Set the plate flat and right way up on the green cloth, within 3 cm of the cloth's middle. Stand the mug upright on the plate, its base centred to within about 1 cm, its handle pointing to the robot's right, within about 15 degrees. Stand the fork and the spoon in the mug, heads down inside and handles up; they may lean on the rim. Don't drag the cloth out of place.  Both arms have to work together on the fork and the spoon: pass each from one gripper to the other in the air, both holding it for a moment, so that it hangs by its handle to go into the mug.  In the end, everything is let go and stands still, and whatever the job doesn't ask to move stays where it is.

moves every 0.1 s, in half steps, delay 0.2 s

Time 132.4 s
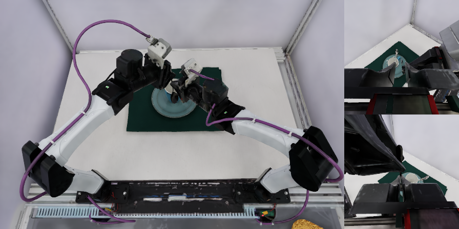C561 R496669376429510570570499572005 L498658378568532566570499429029

L508488501501500496470
L504498499501500498482
L497502503
hold
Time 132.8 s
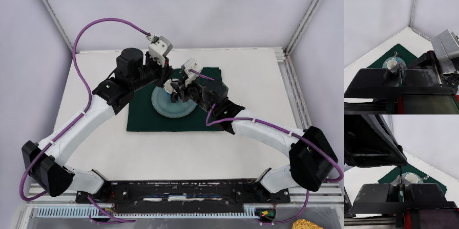C561 R496669376429510570570499571005 L499655377569529566570499428003

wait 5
R500502500500498500528
R500502500500498500528
R500502500500500500523
L498508499
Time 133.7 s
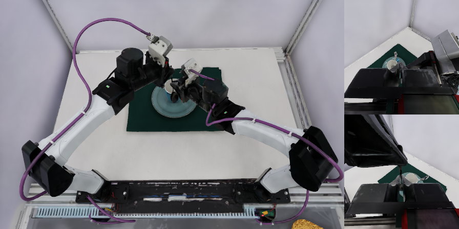C561 R496669376429510570570499571019 L500655377569528567570499428003

L498510499
L498510499
L498508499
R518510483 L498508499
R535518465 L498508499
R557528443 L495510526494502498498
